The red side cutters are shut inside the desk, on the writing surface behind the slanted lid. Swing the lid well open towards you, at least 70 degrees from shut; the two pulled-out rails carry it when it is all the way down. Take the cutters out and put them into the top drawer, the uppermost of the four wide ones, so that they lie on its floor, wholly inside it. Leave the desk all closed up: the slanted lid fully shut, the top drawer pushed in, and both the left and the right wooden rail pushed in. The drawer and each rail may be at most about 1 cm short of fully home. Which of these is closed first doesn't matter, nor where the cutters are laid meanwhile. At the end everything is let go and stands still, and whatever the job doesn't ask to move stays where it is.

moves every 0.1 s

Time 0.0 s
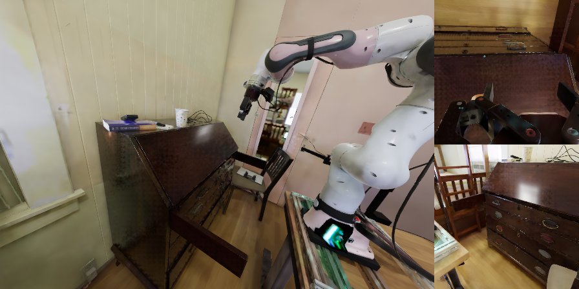C518 R535518415477597491462482409088e648447350

R504511510499505501495
R508521519498509502495
R511531528497513503500
R509527525498512503500
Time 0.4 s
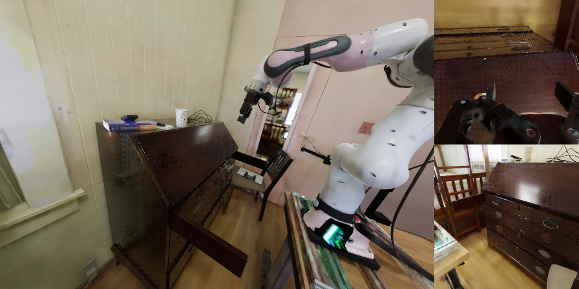C518 R538524420476597491456481412083e647447350

R508527525497513503495
R507528526497514504495
R508530529497516504500
R507525524497513504500
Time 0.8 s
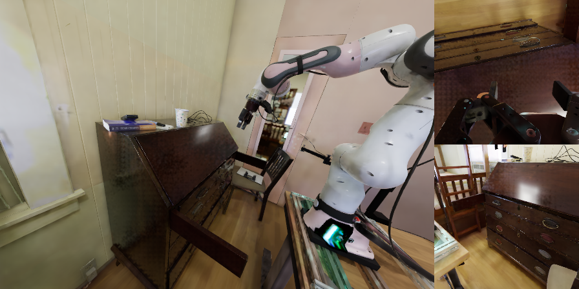C518 R541532427473596492447478418078e646447352

R507526524497514504495
R507527526497515504495
R509531530497516504500
R507525524498513503500
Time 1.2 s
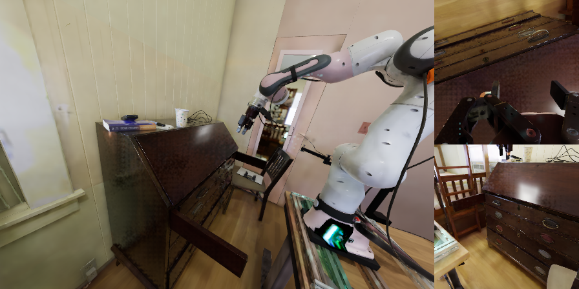C518 R544541435469595493436474427073e643447354

R508526526498514503494
R507527527498514504494
R509531531497516504500
R508526526498513503500
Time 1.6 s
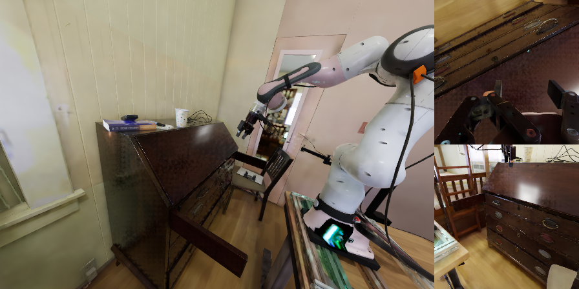C518 R547550443466594495428470437067e639447357

R509527527498513503495
R508528529498513504495
R510531532498515504500
R509526527499511503500
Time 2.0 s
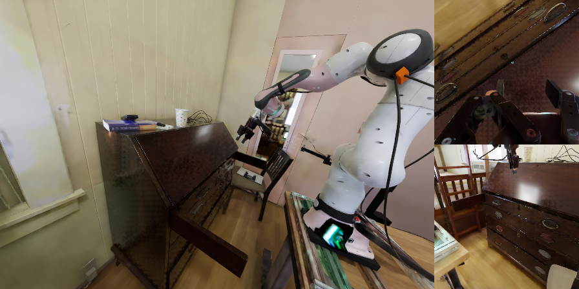C518 R550558450463593497421466449062e634448361

R510528529499511502495
R509529530499512503495
R510531535499514504500
R508525530499511503500
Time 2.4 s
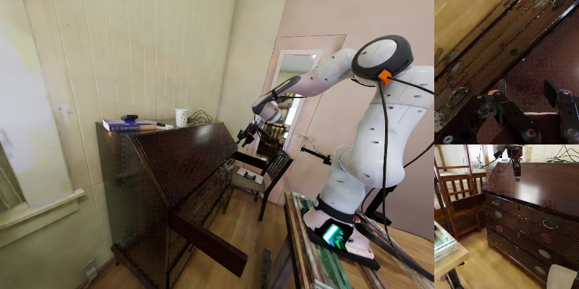C518 R553567457460592499416463461057e628449366

R509526533499511502495
R508527535499512502495
R509531539499513503500
R507526534500510502500
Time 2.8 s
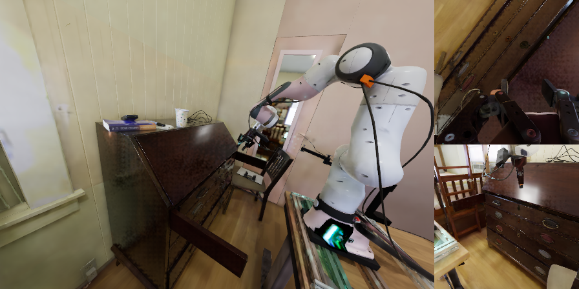C518 R557575464458591502412460473052e621452371

R508528535500511502495
R508528537500512502495
R509531540500514503500
R508525534500511502500
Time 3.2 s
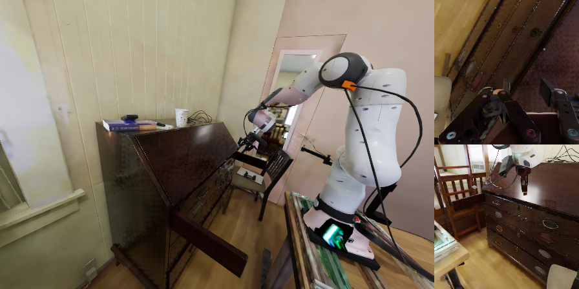C518 R560584472457590505411458486047e614456377

R508528535500511502495
R507529536500512503495
R507532539499513503500
R506527534500510502500
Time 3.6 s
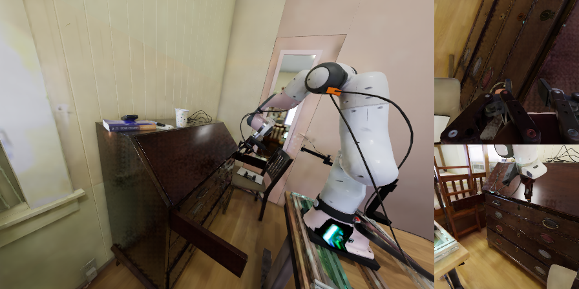C518 R564592479456589508410456498042e609461384

R506529535500511502495
R506530536500512503495
R507532539499514503500
R506527534500511503500
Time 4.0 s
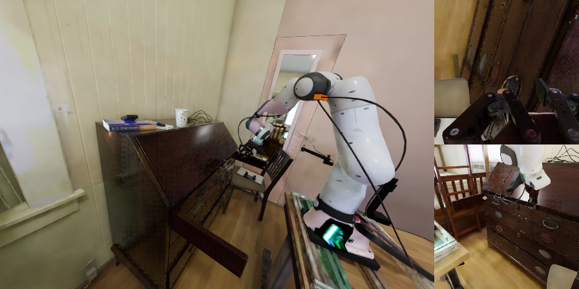C518 R567601487455589512412454510036e604467391

R507528535500511503495
R506530536499513503495
R507531538499514503500
R506527534499512503500
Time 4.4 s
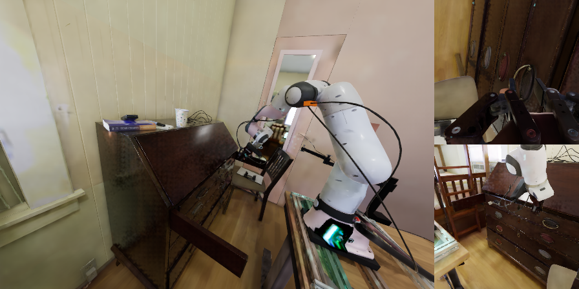C518 R570609495455588515414453521031e601474398

R504525531499511503495
R503521529499510503495
R501518526500510503500
R501515524500509503500
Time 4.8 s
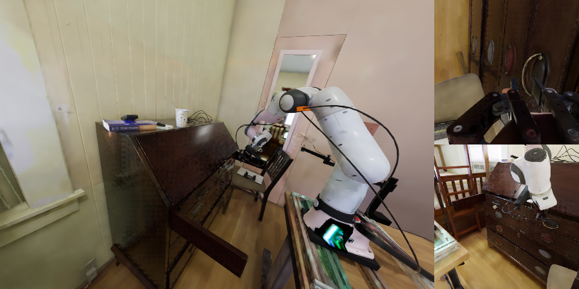C518 R572616501455588518417452529026e600481403

R500512521500508502500
R500509519500507502500
R499508517500507502500
R499507516500506502500
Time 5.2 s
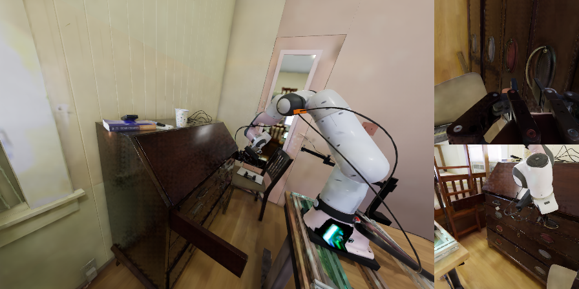C518 R573619504455588519419452533026e599484405

R500507516500506502500
R501507516500506502500
R500505514501505502500
R499503512501504502500
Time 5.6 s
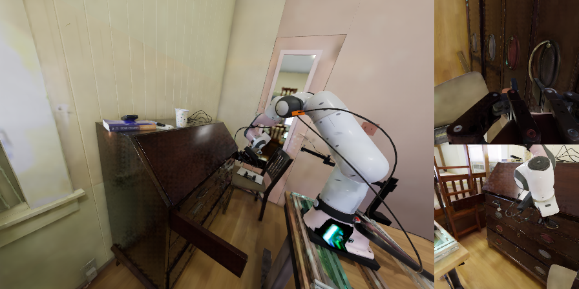C518 R574621505456587519420452536026e599486407

R498501510501504502500
R498499509501503501500
R498499508501503501500
R498499508501503501500
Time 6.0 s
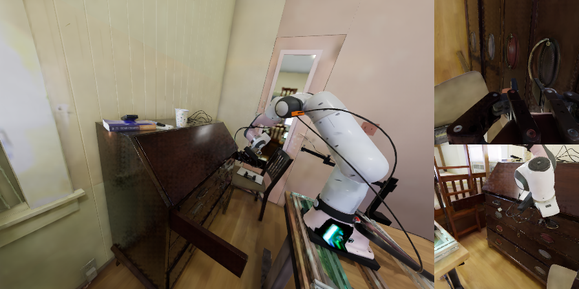C518 R573621506455587520421451536026e599487407

R498500506
R499500504
R500501502
hold
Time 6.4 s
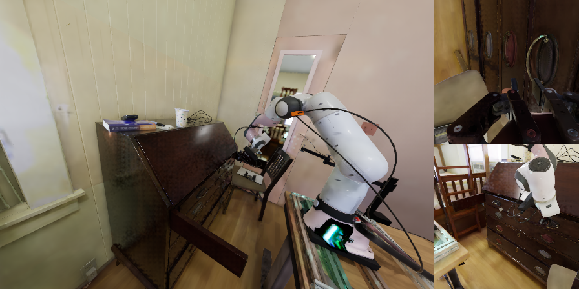C518 R573621508455587522422450538026e600487408

hold
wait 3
R492508501
R483517502
R476525503
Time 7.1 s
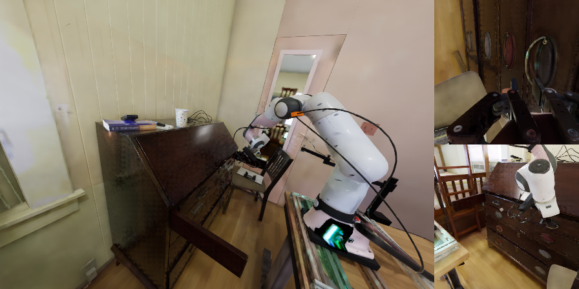C518 R570623508455586522422450538026e599489408

R473530504
R481524505
R485520506
R488516507
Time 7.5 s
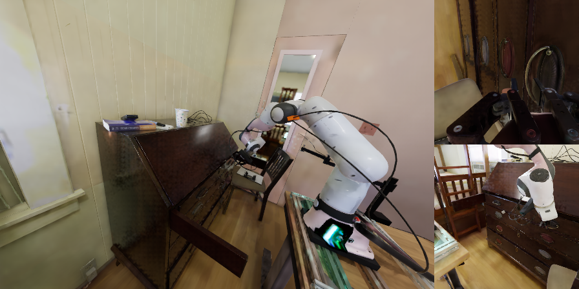C518 R564630508455587521422450538026e596495410

R488515507
R488515506
R490512504
R492511504
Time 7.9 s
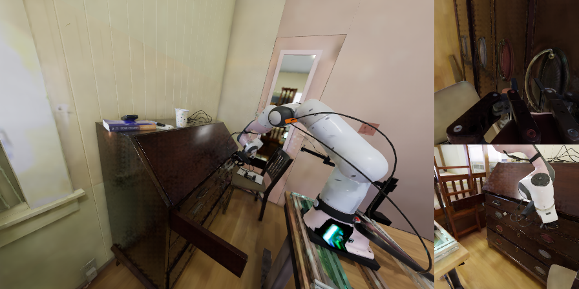C518 R561634509455587521422450538026e595499412

R494510504
R494509504
R495507503
R495507502
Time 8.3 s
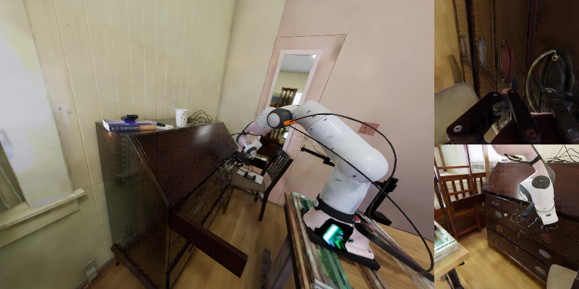C518 R560637510455587521422450538026e594502412

R495507502
R495508503
R496506502
R497504502
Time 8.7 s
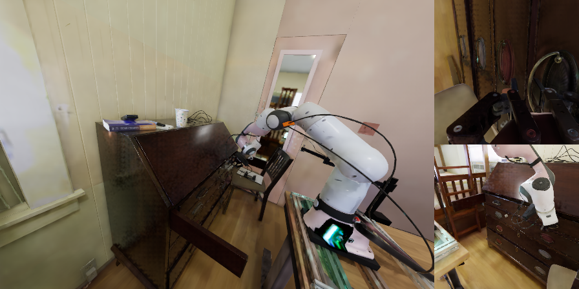C518 R559638511455587521422450538026e594504413

R498502501
R498501501
hold
hold
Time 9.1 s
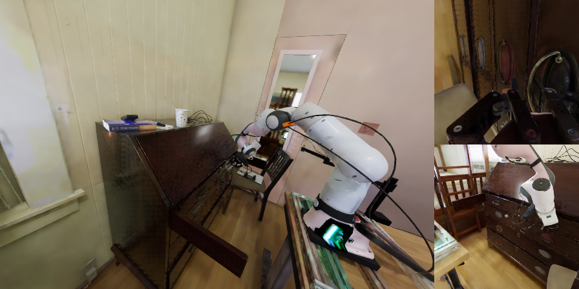C518 R559639511455587522422450538026e594504413

hold
hold
hold
R500500499500500500474
R501500500500500500474
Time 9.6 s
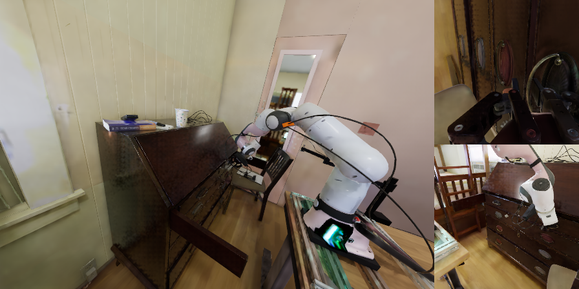C518 R558639511455587522422450538018e593505413

R502499500500500500477
R502499500500500500487
R505501499500499499495
R505501499500499499495
R505501499500499499495
R505501499
R505501499
R505501499
R505501499
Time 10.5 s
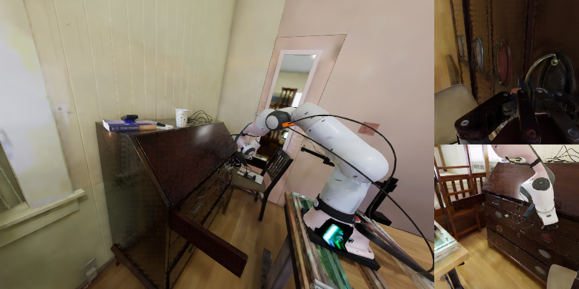C518 R558638511455586522422450538005e593505413

R511500496
R518500493
R531500486
R543500481
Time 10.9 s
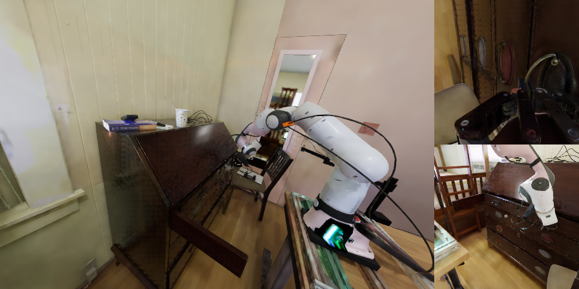C518 R560638510455587522422450537005e594503412

R545500480
R549500477
R552499476
R547499479
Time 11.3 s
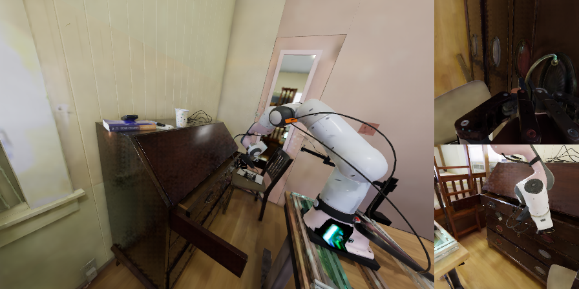C518 R570639505455587521422450537005e597498412

R548499479
R548499478
R543499481
R545499480
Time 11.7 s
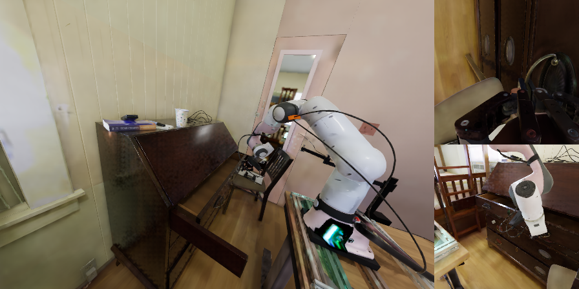C518 R584639498455587521421451537005e601493412

R544499481
R541499483
R531499488
R526499490
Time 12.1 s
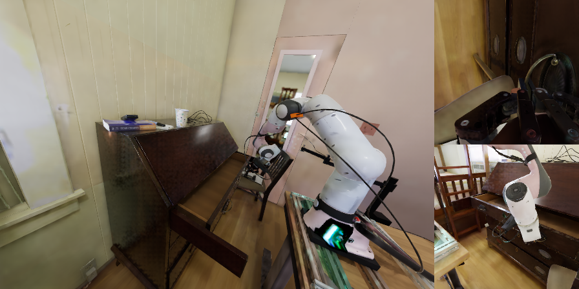C518 R594639493455587520421451537005e605490413

R521499492
R519499494
R517499495
R515499496
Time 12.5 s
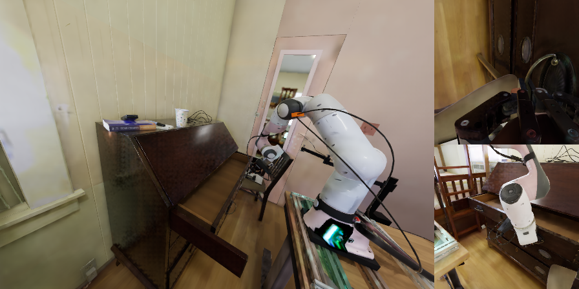C518 R599639491455587520421451537005e607489413

R514499496
R513499497
R513499497
R513499497
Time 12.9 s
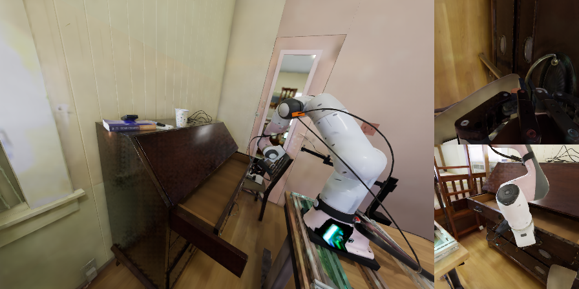C518 R602639489455587520421451537005e608488413

R510499498
R507499500
R505499501
R503499502
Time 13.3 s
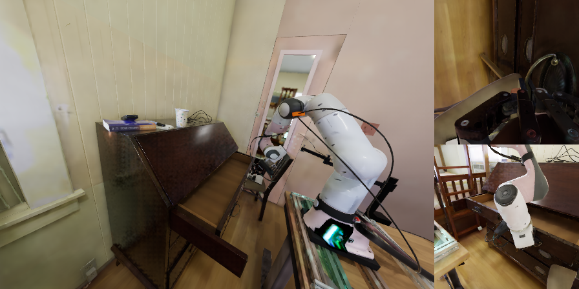C518 R604639489455587520421451537005e608487413

R503499502
R503499502
R503499502
R503499502
R503499502
R503499502
R503499502
R503499502
R503499502
R503499502
R501499501501501501519
R500500500501501501519
R506488497501501501518
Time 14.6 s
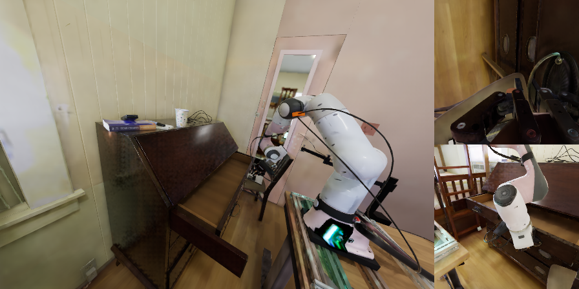C518 R605639488456588520421452538020e609487413

R507474496501500501508
R503457497
R502444497
R492429499
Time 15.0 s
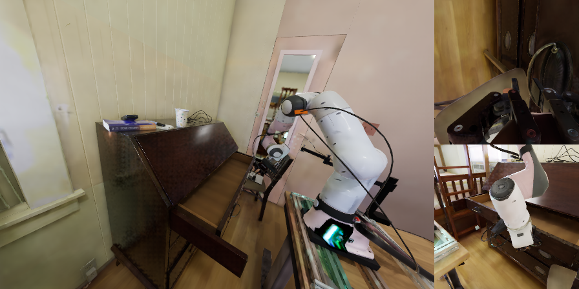C518 R610632489457588521421452538025e611482410

R480419500
R467417501
R460420500
R452427501500500502507
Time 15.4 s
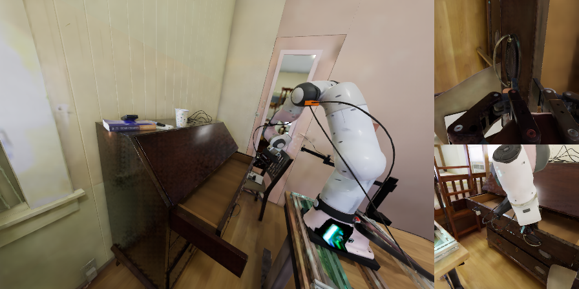C518 R605611492456587522421451538025e614470401

R447434502500500502507
R439440504500500501513
R433444507499500500507
R436452508499500500514
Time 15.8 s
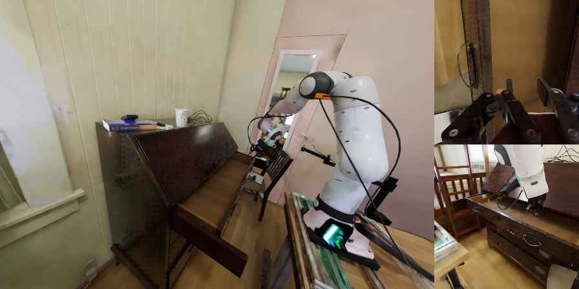C518 R589596494456587521422451538040e613464392

R441458510500500500508
R447464511501500500506
R463473509
R463473509500500500507
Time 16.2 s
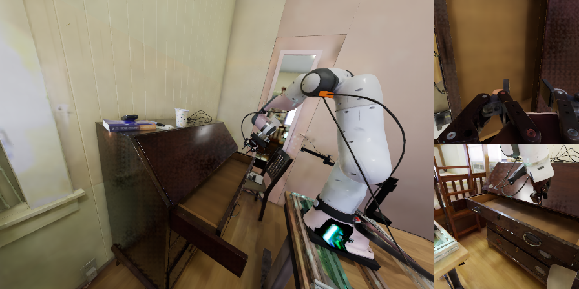C518 R576588496456587521421451538047e611463389

R461472510500500501508
R454468512500500501506
R460473509
R458473508500499501508
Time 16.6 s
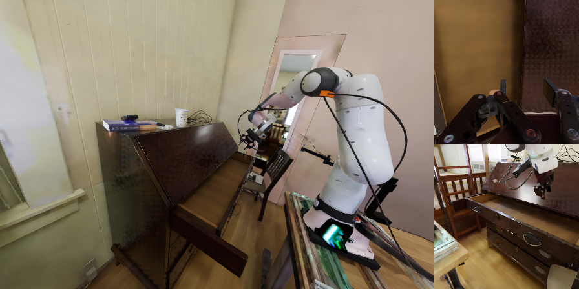C518 R567582499456587522422451538055e609463387

R456473508500499500508
R452471510500499500506
R460476508
R458477509499499501508
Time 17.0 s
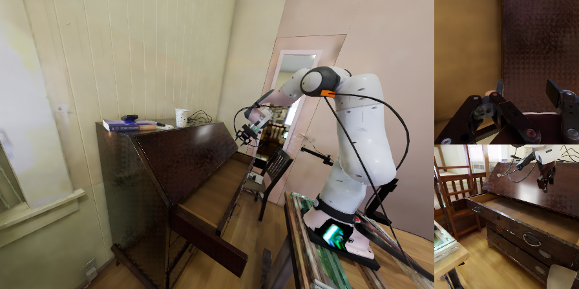C518 R558575501456587523421451537063e608463386

R457477510498499500508
R452475512498499500506
R459479509
R457479509499499500507
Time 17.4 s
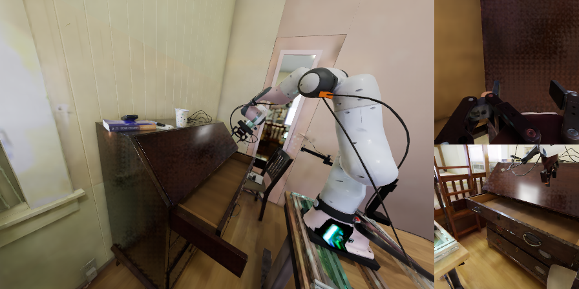C518 R548570504456587522421451538071e605464386

R456478510499500500507
R451475511499500500508
R459479509
R458480509499499499508
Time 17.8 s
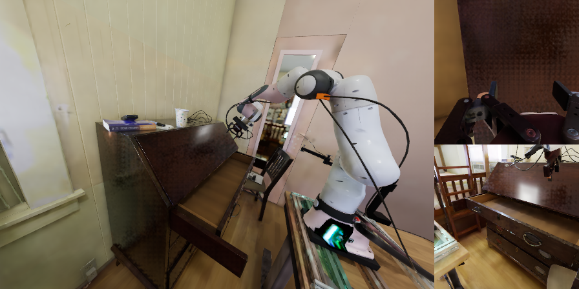C518 R539564506456587522422451538078e602466387

R456479511499499499508
R453477512499499499508
R448476515
R446477516
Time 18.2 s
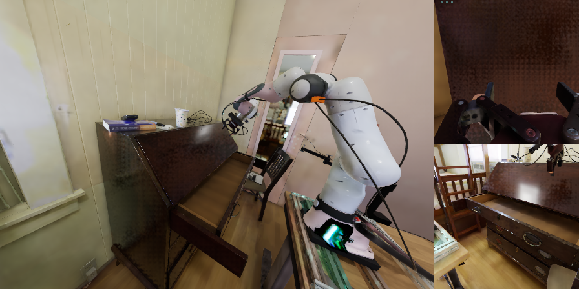C518 R528558509456587522421451538086e598470388

R449480516
R449482518
R451484519
R454485519
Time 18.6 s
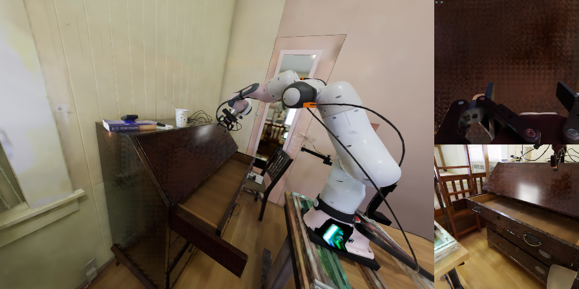C518 R516554513456587522421451537086e593476392

R465489515
R470490514
R475491513
R476490512
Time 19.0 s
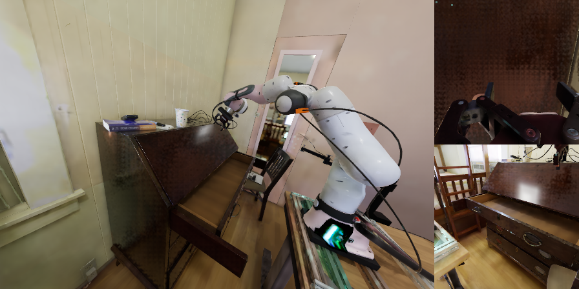C518 R509552516457587522421451537086e590482395

R478490511
R480490509
R481491508
R482491506
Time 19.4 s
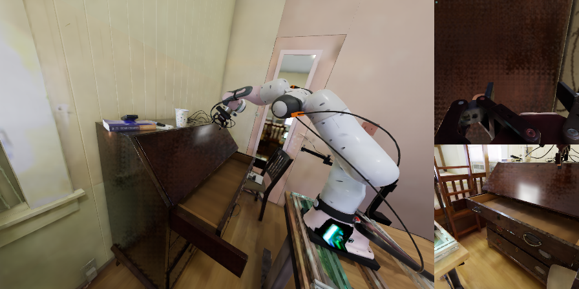C518 R505551519457587522421452537086e589487398

R483491506
R484491505
R486491504
R489492503
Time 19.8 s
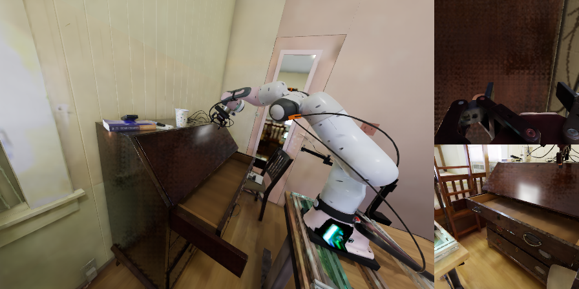C518 R502551520457588522421452537086e588490400

R491493502
R493493501
R493493500
R493493499
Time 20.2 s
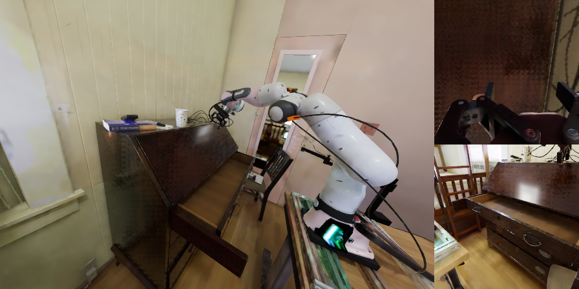C518 R501550521457588522421452537086e588491401

R495494499
R497497499
hold
hold
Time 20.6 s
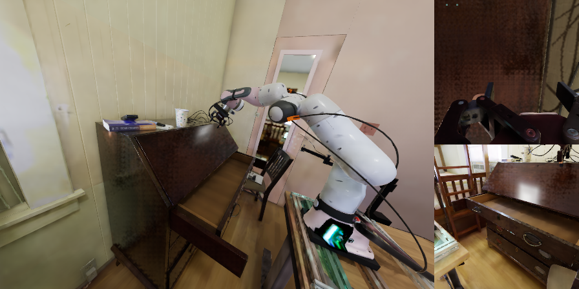C518 R500549521456588521421452538086e589492402

hold
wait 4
R500504500
R500508500
R500512500
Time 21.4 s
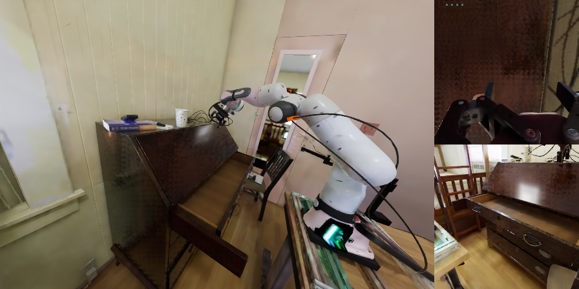C518 R500550520457588521421452538086e588492402

R500514500
R500512500
R500509501
R501508501
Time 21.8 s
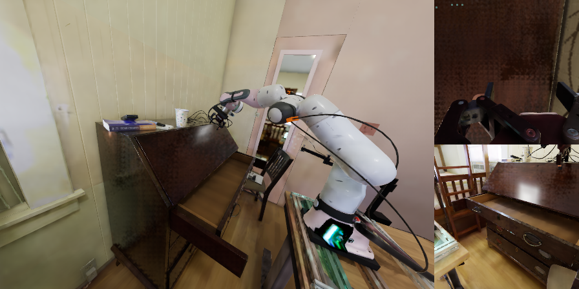C518 R500553520458588520420453538086e588493402

R501507501
R501507501
R500507501
R500507501
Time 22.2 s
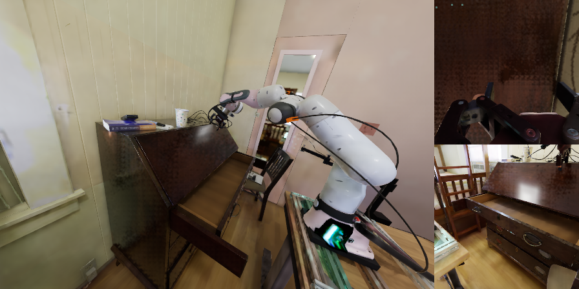C518 R500554520458588520421453539086e588493402

R500507500
R500507500
R500507500
R500508500
R500507500
R500508499
R500508499
